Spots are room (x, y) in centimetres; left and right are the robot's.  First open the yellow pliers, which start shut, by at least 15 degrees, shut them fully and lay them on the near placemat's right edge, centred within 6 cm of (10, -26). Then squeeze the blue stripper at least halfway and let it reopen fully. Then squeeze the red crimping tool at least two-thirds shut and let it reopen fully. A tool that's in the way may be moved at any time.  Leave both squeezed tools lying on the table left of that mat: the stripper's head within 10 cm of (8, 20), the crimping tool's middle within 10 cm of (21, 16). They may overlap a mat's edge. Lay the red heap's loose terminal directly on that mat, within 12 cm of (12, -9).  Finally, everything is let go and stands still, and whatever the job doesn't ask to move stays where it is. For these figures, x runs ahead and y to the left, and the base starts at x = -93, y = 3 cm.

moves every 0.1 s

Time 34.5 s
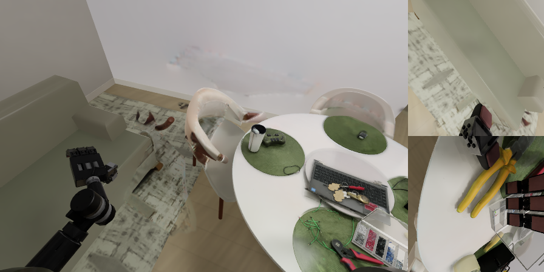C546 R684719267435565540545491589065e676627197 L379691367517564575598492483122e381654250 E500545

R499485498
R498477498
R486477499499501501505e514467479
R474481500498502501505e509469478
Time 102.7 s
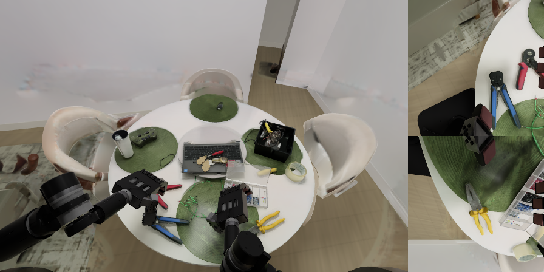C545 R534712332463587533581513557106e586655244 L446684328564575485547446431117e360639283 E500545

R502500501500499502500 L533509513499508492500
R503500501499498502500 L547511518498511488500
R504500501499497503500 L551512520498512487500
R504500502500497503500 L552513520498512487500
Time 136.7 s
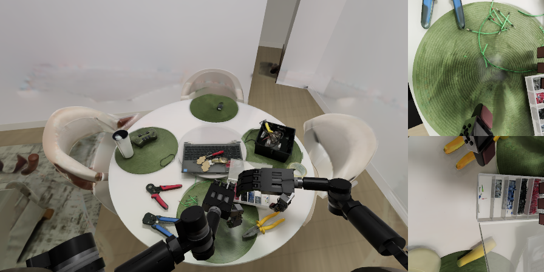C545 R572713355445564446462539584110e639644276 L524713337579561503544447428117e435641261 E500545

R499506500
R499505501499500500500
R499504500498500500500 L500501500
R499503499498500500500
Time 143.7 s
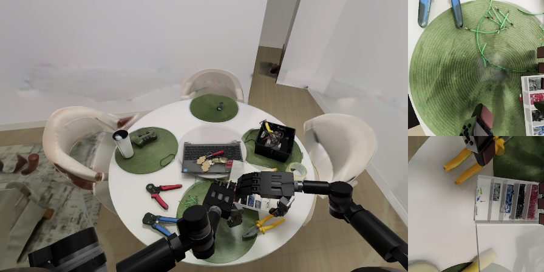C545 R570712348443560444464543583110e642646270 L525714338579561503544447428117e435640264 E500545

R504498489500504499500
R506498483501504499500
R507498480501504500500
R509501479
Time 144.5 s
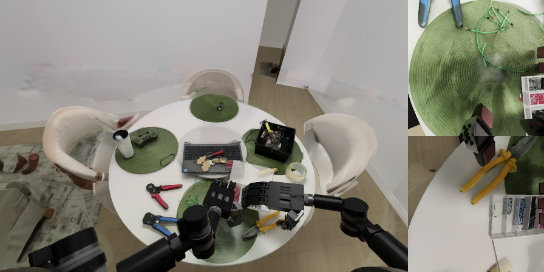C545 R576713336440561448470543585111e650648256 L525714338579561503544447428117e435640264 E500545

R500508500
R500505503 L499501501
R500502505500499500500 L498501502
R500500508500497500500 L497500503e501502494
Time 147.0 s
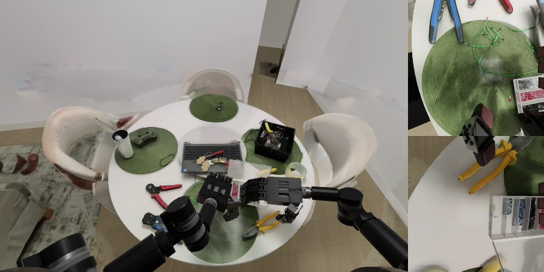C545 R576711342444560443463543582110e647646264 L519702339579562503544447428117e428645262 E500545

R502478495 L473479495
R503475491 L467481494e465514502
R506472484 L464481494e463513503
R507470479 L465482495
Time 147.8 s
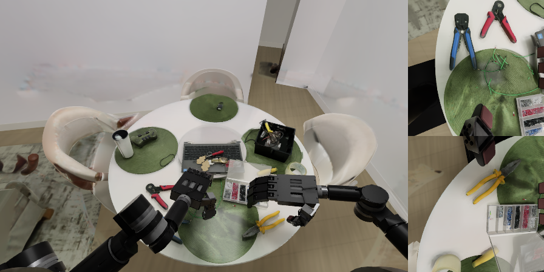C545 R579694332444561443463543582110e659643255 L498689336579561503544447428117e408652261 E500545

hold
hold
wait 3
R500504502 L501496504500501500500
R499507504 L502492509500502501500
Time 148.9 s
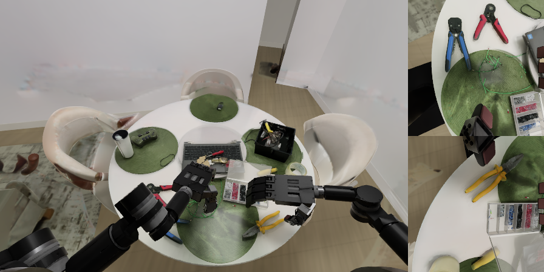C545 R578698335444561444464543583110e656644257 L500685341579562500542447426117e408649270 E500545

R498508505 L501490513501503501500
R498508505 L502491512501503501500
R498508505 L502492511
R498507504 L503492509501502500500
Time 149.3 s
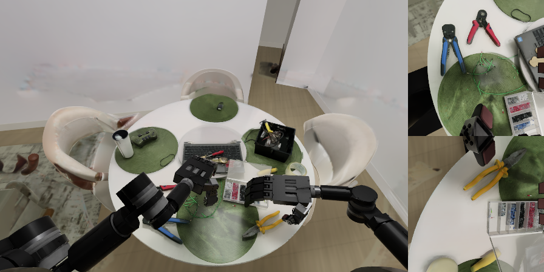C545 R578701337444561444464543582110e653645259 L501681345578563498540449424117e407646277 E500545

R498507504 L504494510e495489523
R498508504 L505496512500502501500e497486525
R498509505 L505495514501503502500
R498509505 L506496513
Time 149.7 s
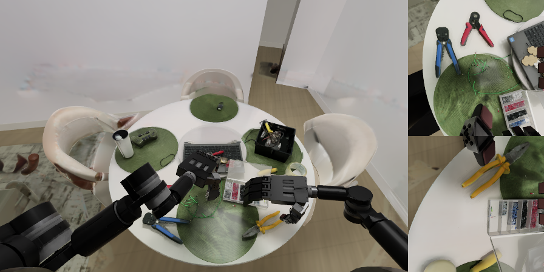C545 R577705339444561444464543583110e651646261 L503679350577564496538449422117e407641284 E500545

R497508505500501500500 L506496512500502500500
R497509505 L506496512e501489516
R498507503 L504497510501501501500e501490514
R499505502 L505498509
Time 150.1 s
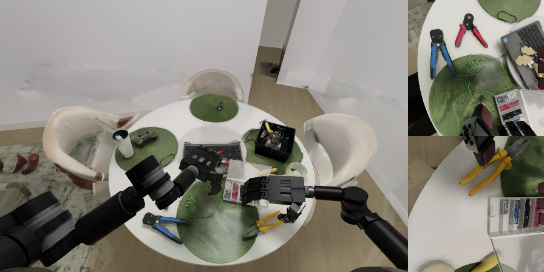C545 R576708341444561444464543583110e648647262 L505678355576564495536450421117e408637289 E500545

R500505502 L508500510500502500500
R499506502 L509500511
R499506502 L508500511
R499505502 L509500511500501501500
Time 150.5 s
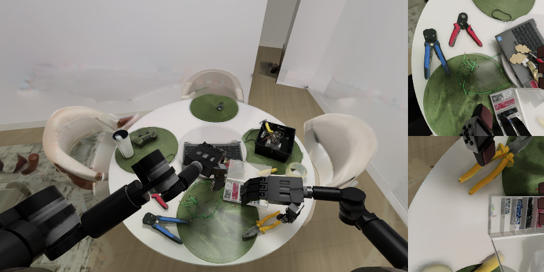C545 R576710342444561444464543583110e647647263 L509678360576564493535450421117e411634292 E500545

R499505502 L509501511500502501500
R499506502 L509500511
R500504501 L505500507
R500502500 L505500506501501500500
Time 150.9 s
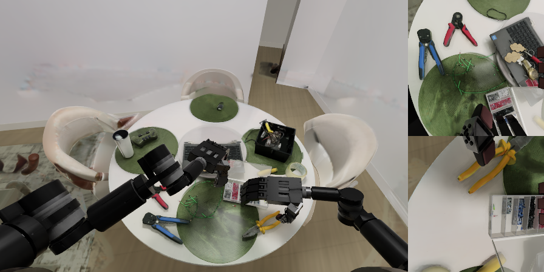C545 R576712342444561444464543583110e645647264 L512678364576565492534450420117e414631294 E500545

R500503500 L507501509
R499503500 L508501511500501501500
R499503500 L509500511
R500503500 L509499511500502500500
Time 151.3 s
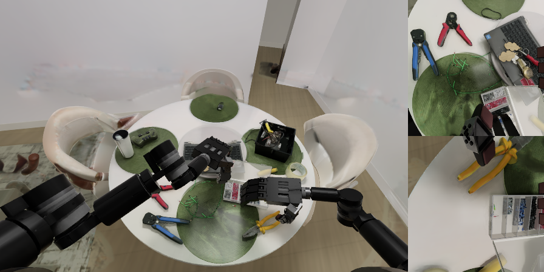C545 R576713342444561444464543583110e645647264 L515678368575565491533451419117e418628296 E500545

R500503500 L509500511
R500503500 L508501512501501501500
R500502500 L505500506
L505500506
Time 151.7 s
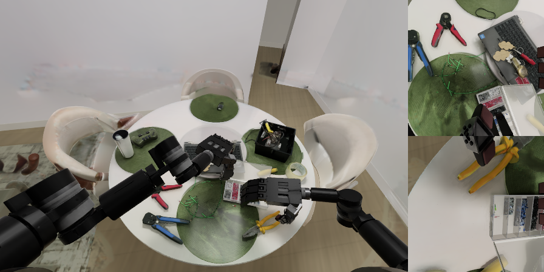C545 R576714342444561444464543583110e644647264 L518678372575566490532452418117e422624297 E500545

R500501500 L507502510500501500500
R500502500 L509502511
R500502500 L509502511500501500500
R500502501 L509502510500502500500
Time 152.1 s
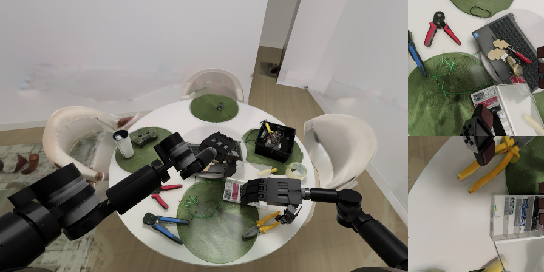C545 R576715342444561444464543583110e644647264 L522680377574566488530452418117e427620298 E500545

L507502509
L505507507
L503511504500501501500
L503513503
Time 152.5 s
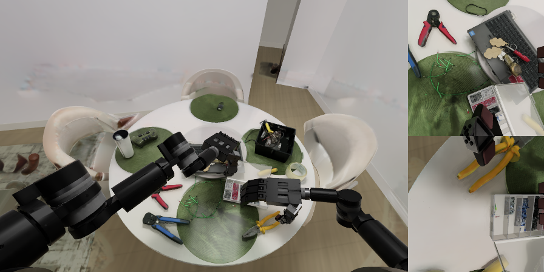C545 R576715343444561444464543583110e644647264 L523682379574566487529452417117e431617298 E500545

L502510502
L501510499
L500513498
L500513498
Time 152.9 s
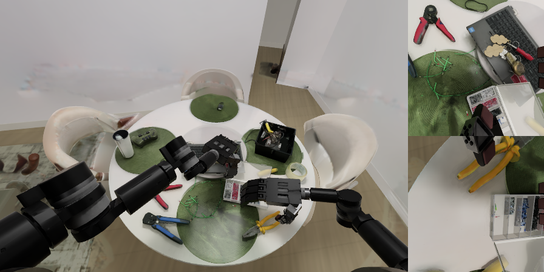C545 R576715343444561444464543583110e644647264 L524688379574566487529452417117e434617296 E500545

L500509499
L499505495
L498503491
L498502493
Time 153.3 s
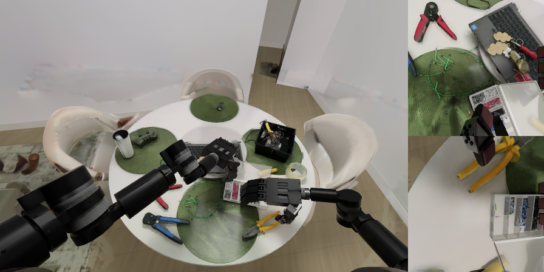C545 R576715343444561444464543583110e644647264 L523690377574566487529452417117e432619295 E500545

L499500494
L499498494
L498498494
L498499495
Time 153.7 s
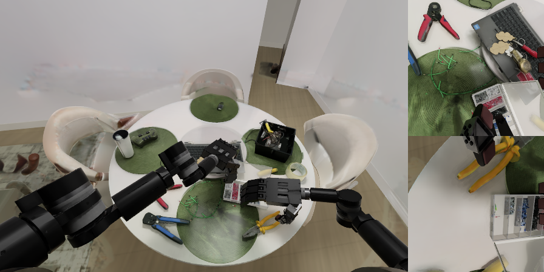C545 R576715343444561444464543583110e644647264 L523689374574566487529452417117e430622295 E500545

L499499495
L499498495
L499499496
L500499496
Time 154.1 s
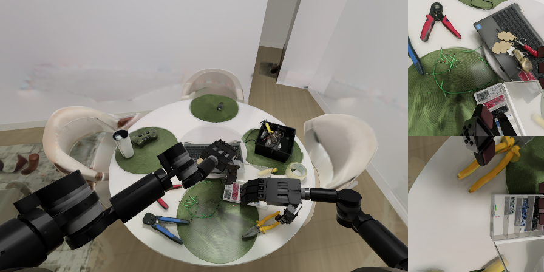C545 R576715343444561444464543583110e644647264 L523688372574566487529452417117e428623295 E500545

L500499496
L499499497
L499499498
L499500498
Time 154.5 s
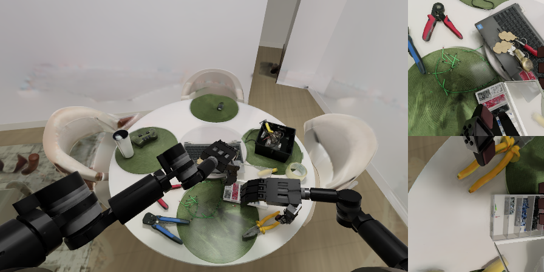C545 R576715343444561444464543583110e644647264 L522688371574566487529452417117e427624294 E500545

L500500498
L500500498
L499499497
L499499498
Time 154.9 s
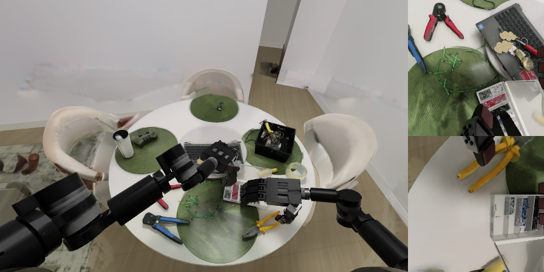C545 R576715343444561444464543583110e644647264 L522687370574566487529452417117e426625294 E500545

L500500498
L500500498
L499500498
L499500498
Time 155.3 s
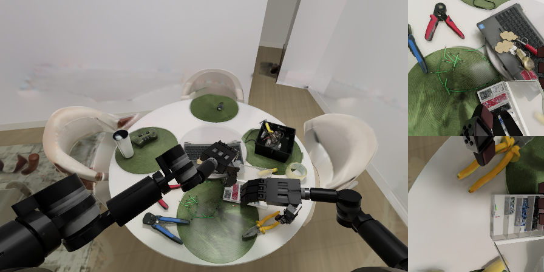C545 R576715343444561444464543583110e644647264 L522687369574566487529452417117e426626294 E500545

L500499498
L500499498
L499500498
hold
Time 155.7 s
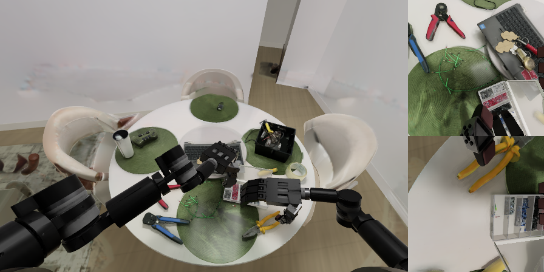C545 R576715343444561444464543583110e644647264 L522687369574566487529452417117e425626294 E500545

hold
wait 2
L500500498
L500499497
L499499496
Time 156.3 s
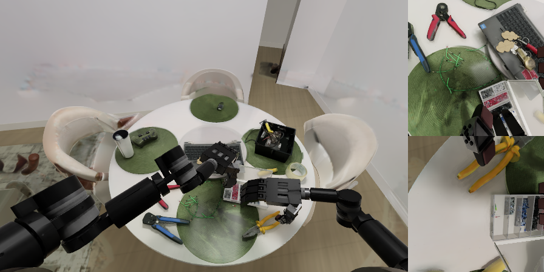C545 R576715343444561444464543583110e644647264 L522687368574566487529452417117e425627293 E500545

L499500495
L499500496
L499500496
L500499500
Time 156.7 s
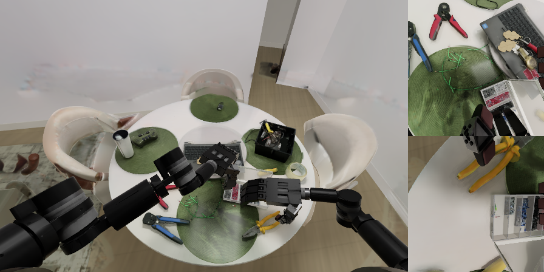C545 R576715343444561444464543583110e644647264 L521687366574566487529452417117e424628293 E500545

L501499503
L501499504
L501499504
L501499502
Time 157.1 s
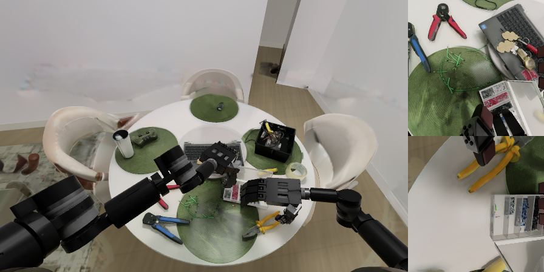C545 R576715343444561444464543583110e644647264 L521686368574566487529452418117e424627294 E500545

hold
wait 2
R500497500 L499495501
R500493500 L498490502
R500487499 L496483502
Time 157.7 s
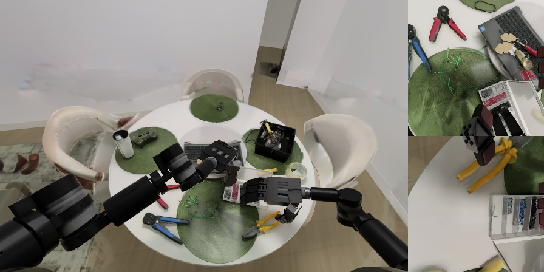C545 R576712342444561444464543583110e645647264 L521683368574566487529452417117e423626295 E500545

R501482499 L495477502
R503478493 L487479501
R504475487 L478481498
R506474482 L468485494e463505512
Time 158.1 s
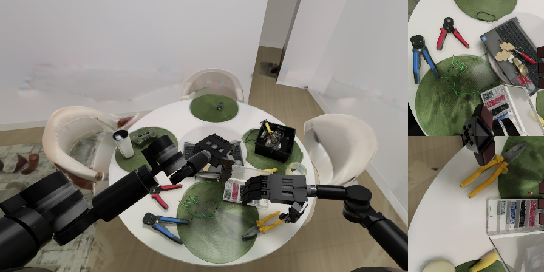C545 R577702338444560444464543583110e652646260 L514674367574566487529452418117e415627297 E500545

R507472479 L462487491e456505512
R506478483 L460493486
R505486489e507499488 L461498480
R503493495e501501493 L460500477
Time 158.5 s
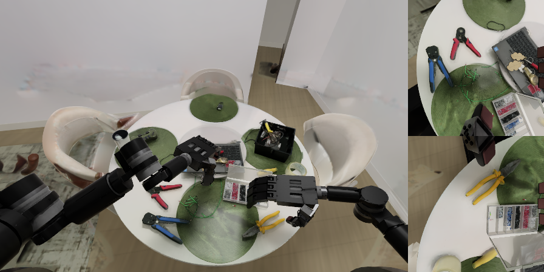C545 R579694332444561444464543583110e657644254 L499671361574566487529452417117e399631299 E500545

L461501476
L469501481e466505497
L479501488e475499501
L489500495
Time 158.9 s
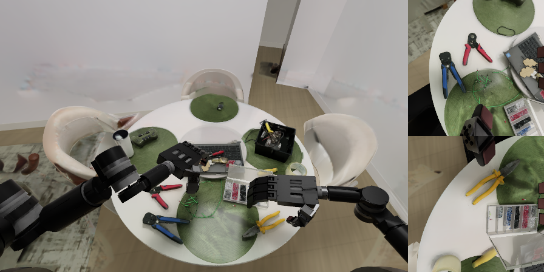C545 R579694332444561444464543583110e657644254 L485671353574566487529452417117e385634297 E500545

L497501499
hold
hold
hold
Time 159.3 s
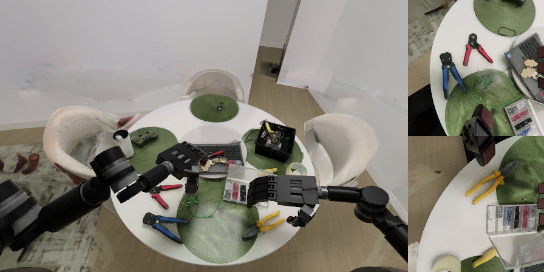C545 R579694332444561444464543583110e657644254 L485671353574566487529452417117e384634296 E500545

hold
hold
hold
hold
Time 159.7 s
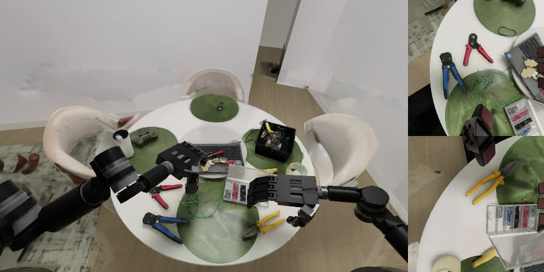C545 R579694332444561444464543583110e657644254 L485671353574566487529452417117e384634296 E500545

hold
hold
hold
hold
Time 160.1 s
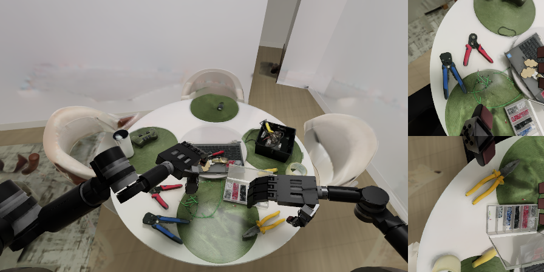C545 R579694332444561444464543583110e657644254 L485671352574566487529452417117e384634296 E500545

done
